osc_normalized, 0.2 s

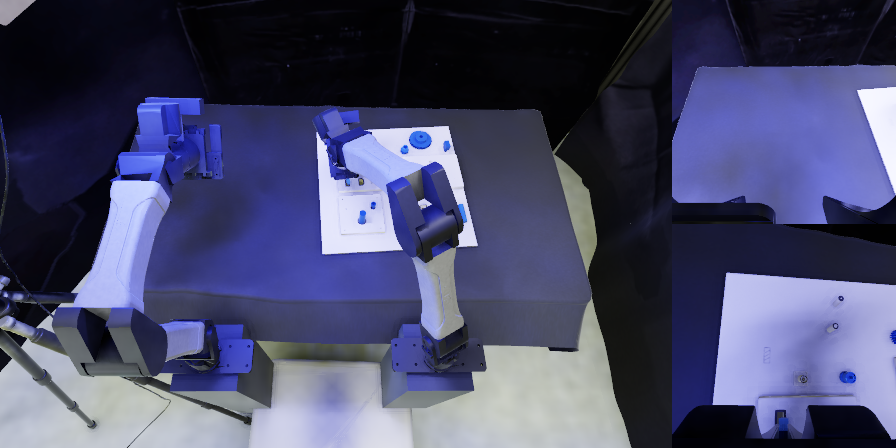R 438 -62 48, 54 -7 -84, 5 -99 12, 7. L 340 247 227, 74 0 -67, -2 -100 -2, 73. Camera -162 -27 917, 47 0 -88, -1 -100 0

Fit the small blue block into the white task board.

[-0.006, -0.003, -0.029, -0.002, 0.010, 0.000, 1.00, 0.000, 0.000, 0.000, 0.000, 0.000, 0.000, -0.99]
